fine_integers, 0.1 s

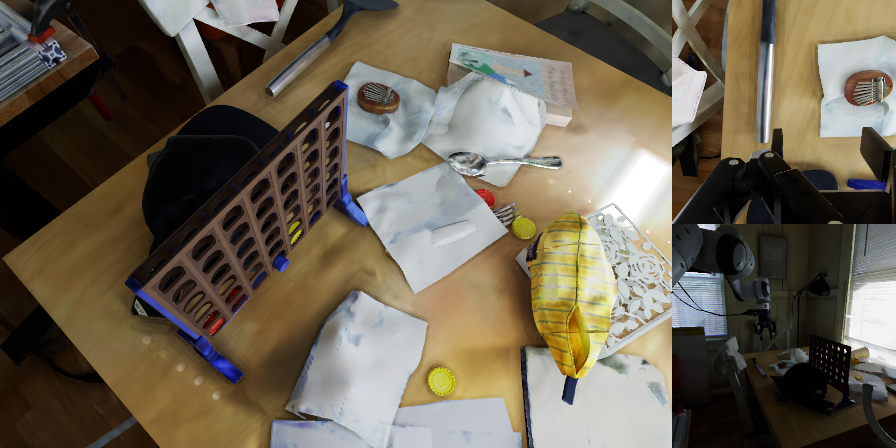R 486 524 190, 2 -13 -99, 99 12 0, 61. Camera 838 71 548, -28 36 -89, 78 62 1
48572,52377,18960,20142,22730,-1373,6085

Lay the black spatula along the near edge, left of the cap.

done
